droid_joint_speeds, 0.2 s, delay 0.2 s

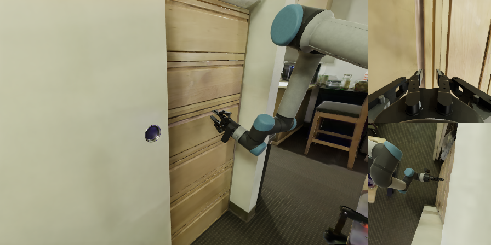R joints -199 -19 98 -100 72 97, 758 -41 429, 94 0 34, -34 0 94, 31. Camera 190 708 734, 69 -63 -35, -68 -74 1

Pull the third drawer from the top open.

[0.02, -0.05, -0.08, 0.13, 0.02, -0.01, 0.63]
